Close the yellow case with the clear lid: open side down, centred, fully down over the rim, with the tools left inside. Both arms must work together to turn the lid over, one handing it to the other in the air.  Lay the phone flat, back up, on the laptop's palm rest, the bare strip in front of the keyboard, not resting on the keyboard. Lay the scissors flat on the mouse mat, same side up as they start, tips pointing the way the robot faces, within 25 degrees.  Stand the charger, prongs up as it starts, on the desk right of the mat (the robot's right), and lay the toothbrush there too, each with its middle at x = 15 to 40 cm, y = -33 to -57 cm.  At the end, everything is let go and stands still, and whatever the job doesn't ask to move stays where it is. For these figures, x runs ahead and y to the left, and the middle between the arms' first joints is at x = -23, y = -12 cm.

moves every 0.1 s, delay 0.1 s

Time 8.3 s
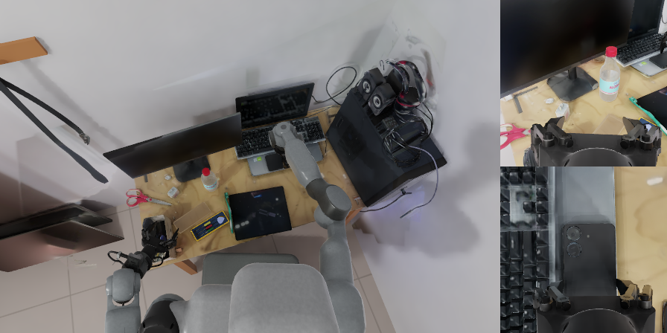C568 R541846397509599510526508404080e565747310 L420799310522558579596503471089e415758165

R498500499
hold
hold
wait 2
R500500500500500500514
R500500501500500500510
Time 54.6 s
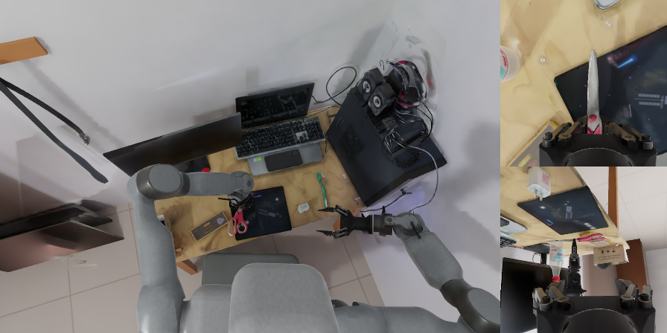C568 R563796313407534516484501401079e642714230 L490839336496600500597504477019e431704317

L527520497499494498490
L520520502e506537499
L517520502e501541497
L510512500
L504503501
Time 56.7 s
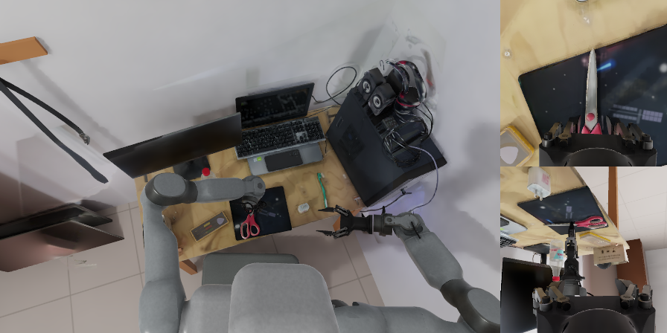C568 R563796313407534516484501401079e642714230 L501847335498600498599502485041e429723317

L485462496506500500500e456502487
L481466487507500497500
L476471486510501497500
L476479487508501498500e460499481
L482486487505501499500e469507483
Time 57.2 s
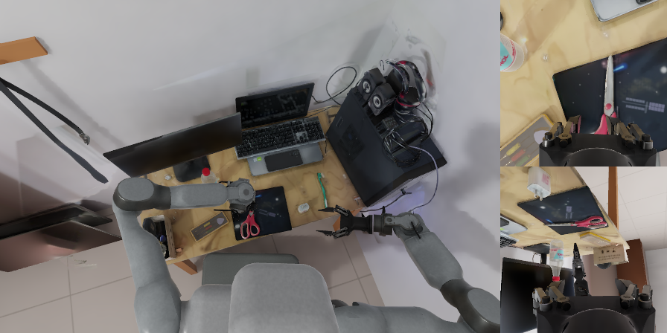C568 R563796313407534516484501401079e642714230 L491830333500599513599502486041e411720311

L494493491
L500497496
hold
hold
hold
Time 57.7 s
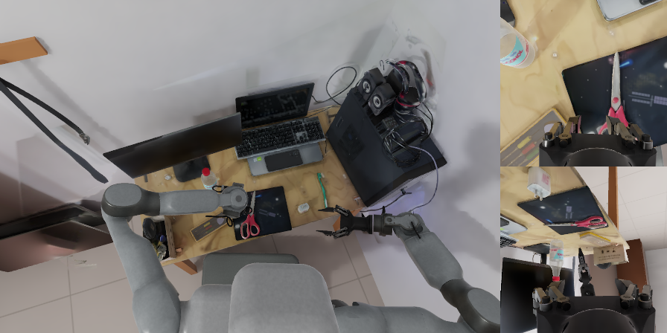C568 R563796313407534516484501401079e642714230 L487828331501599515599501486041e404721307

hold
hold
hold
hold
hold
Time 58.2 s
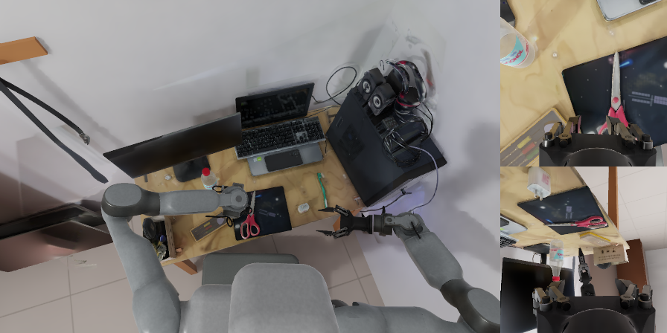C568 R563796313407534516484501401079e642714230 L487828331501599516599501486041e404721307

hold
hold
hold
hold
hold
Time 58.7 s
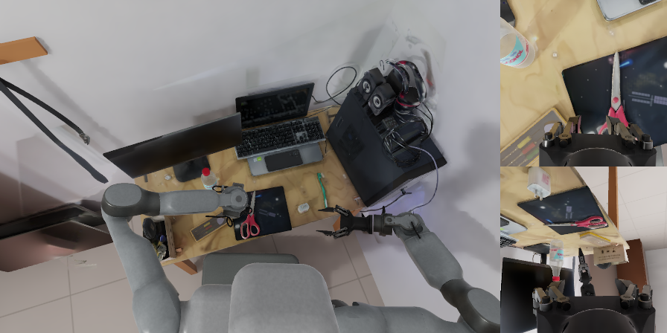C568 R563796313407534516484501401079e642714230 L487828331501599516599501486041e404721307

done
